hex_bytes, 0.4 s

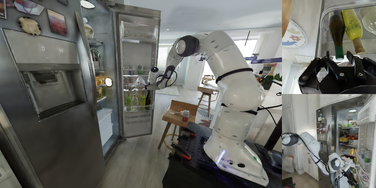R 115 292 1076, -3 75 67, -100 2 -6, 57. Camera 1203, 1 31 95, 100 -3 0

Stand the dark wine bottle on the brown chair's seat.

7F6804889800800800597
